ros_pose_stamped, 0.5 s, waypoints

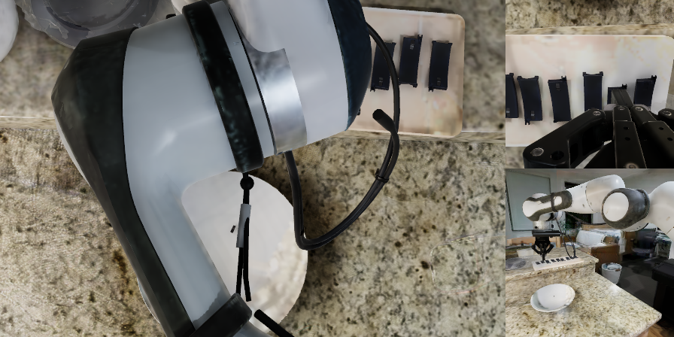R 744 249 164, 2 1 -100, 6 100 1, 2. Camera 554 222 803, 12 1 -99, 3 -100 -1
pose: {position: {x: 0.7438, y: 0.2493, z: 0.1638}, orientation: {x: 0.028, y: 1.000, z: 0.004, w: 0.010}}
gripper: {position: 0.0019}

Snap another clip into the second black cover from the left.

pose: {position: {x: 0.7484, y: 0.2518, z: 0.1639}, orientation: {x: 0.025, y: 1.000, z: 0.001, w: 0.011}}
gripper: {position: 0.0008}
